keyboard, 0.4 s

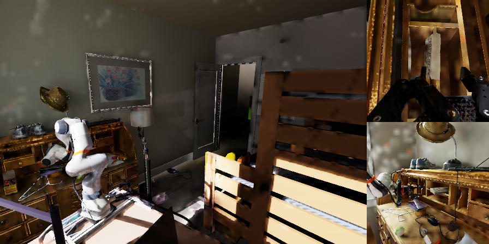R -1174 664 1619, -18 6 98, 2 100 -5, 55. Camera 919, 0 23 97, 100 0 0

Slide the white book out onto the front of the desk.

> x1
